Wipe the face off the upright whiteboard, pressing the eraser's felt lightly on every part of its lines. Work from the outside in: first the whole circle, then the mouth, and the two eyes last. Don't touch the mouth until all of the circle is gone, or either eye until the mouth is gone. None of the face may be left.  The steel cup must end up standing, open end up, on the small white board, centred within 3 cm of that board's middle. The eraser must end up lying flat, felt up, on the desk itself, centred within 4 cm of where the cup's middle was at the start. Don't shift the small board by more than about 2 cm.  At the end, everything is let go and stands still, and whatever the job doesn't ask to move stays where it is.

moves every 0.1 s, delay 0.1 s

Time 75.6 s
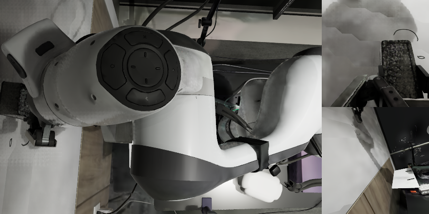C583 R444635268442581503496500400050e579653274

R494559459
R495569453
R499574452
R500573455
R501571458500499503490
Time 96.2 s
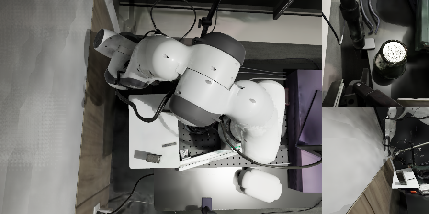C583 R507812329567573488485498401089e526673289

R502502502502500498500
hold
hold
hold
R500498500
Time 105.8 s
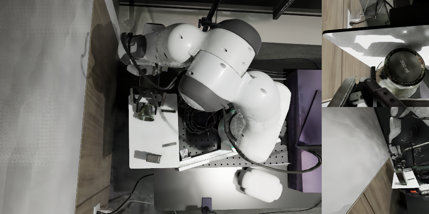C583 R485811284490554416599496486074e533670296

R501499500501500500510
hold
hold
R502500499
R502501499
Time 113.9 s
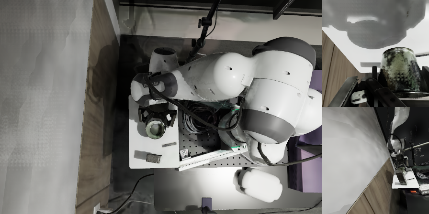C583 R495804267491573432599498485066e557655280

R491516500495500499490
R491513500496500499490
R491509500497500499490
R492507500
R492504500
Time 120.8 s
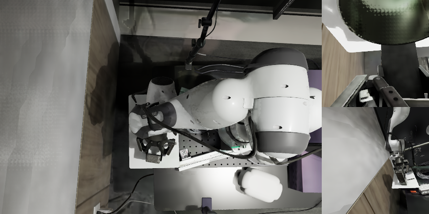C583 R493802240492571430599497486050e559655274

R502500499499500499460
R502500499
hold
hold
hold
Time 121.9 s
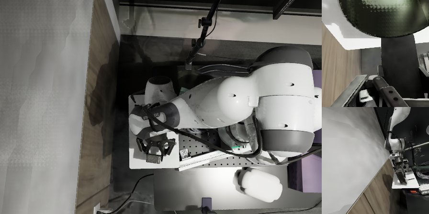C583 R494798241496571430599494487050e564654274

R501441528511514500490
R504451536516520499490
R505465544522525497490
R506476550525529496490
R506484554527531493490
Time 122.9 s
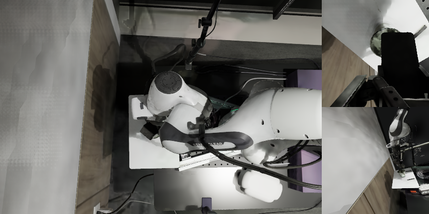C583 R494781270489597477575493435050e600656264

R508500558521532481490
R508502557519532479490
R508506556516532477490
R509510555513532476490
R510514554510532475490
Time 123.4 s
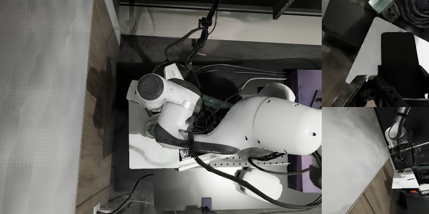C583 R501783291511599502543497410050e589655256

R510518553508532474490
R511521552506532473490
R511524552504532473490
R512528551502532473490
R512530551500532474490
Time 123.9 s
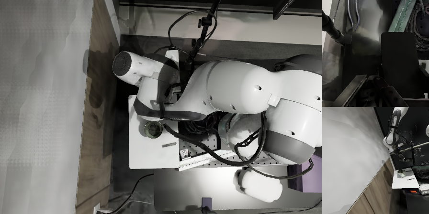C583 R510790310545589499503497400050e565654273

R511535548499529476490
R510538545498526478490
R504540535499519484490
R500540526500513488490
R495531516502507493490
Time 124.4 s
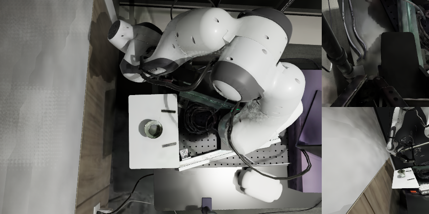C583 R518804324564574476469496405050e548665302

R493521511503503495490
R493508509505500498490
R493499509505499499490e493501496
R494494508505499499490
R494493508505499499490
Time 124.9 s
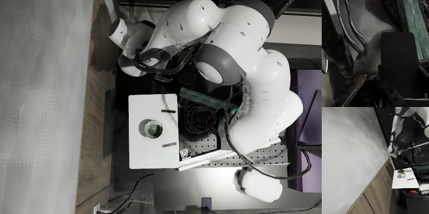C583 R518812326566570472465496407050e542672311

R495493506505499500490
R496493506505500500490
R497494505504500500490
R499494504503499500490
R501495503
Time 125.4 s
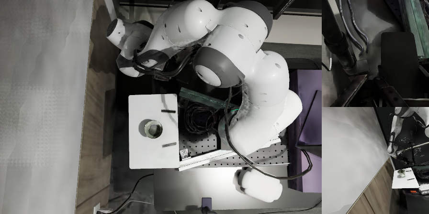C583 R516812327566571474465498406050e541672310

R502497502
R502499500
R503500499
R503501498
R502501498
R502501498
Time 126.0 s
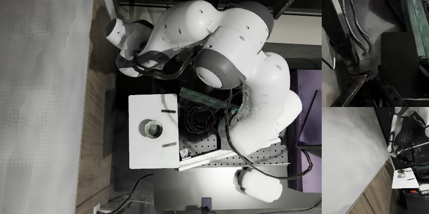C583 R516810328566571476466500406050e541671309

hold
hold
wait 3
R499507500
R499513500
R499524500
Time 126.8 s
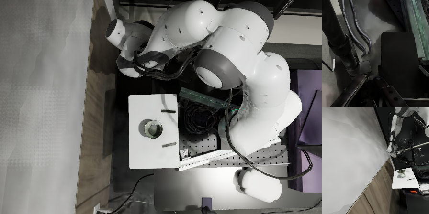C583 R517811327567570476466500406050e541671309

R499534500
R498539500
R498541500
R497536500
R495530501
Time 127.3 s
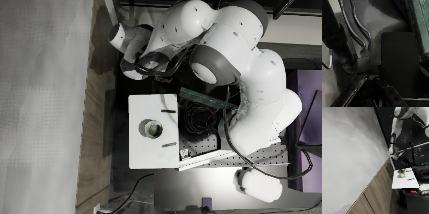C583 R518819327566571476466500406050e539674312

R493522502
R492517504
R492513504
R492511504
R493510504500501500516
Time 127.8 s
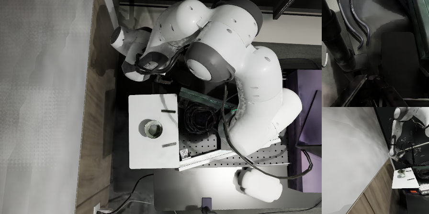C583 R518823326567571476466500406050e537677314

R493510503500501500516
R493510503500501500516
R494510502500501500510
R496508502
R498505501
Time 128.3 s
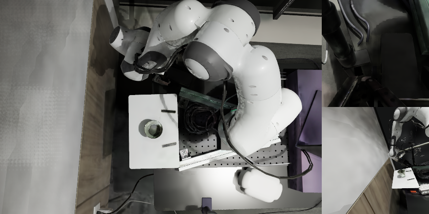C583 R517825327566571476465500406066e536679315

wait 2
R500497500
R500497500
R501497499
R501493499
R501489499
R501480499
R501473499
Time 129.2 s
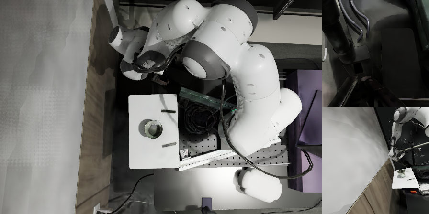C583 R516826328566571475465500406066e535680315

R501462498
R501455496
R498445495498500500523
R495439494497500500523
R494438493496501501521
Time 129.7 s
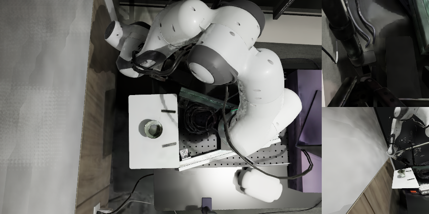C583 R514815331567571478466503406073e538675311

R492440493496501501510
R494452493495501501500
R495463492495501501500
R498477491495501501500
R500487490495501500500
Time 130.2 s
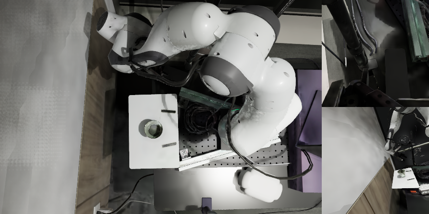C583 R511798332567572480466504406089e544667304

R501493490494501500500
R501494490494502500500
R500495490494502500500
R500495490494502500500
R500495493496501501500
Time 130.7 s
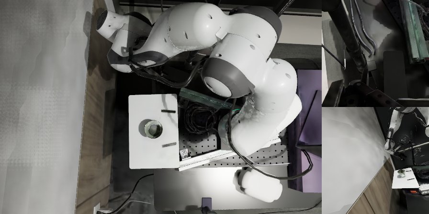C583 R512796330567571478466503406089e544667303

R499496496
R500497499
R500498500
hold
hold
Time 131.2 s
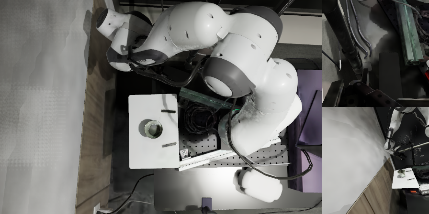C583 R511796329566571475465500406089e545667303

hold
hold
hold
hold
hold
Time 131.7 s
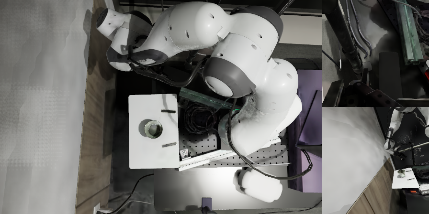C583 R511795329566571475465500406089e545666303

hold
hold
hold
hold
hold
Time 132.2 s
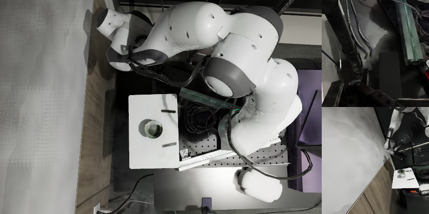C583 R511795329566571475465500406089e545666303

hold
hold
hold
hold
hold
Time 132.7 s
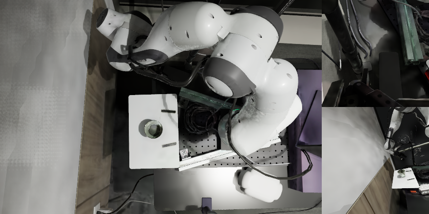C583 R511795329566571475465500406089e545666303

done
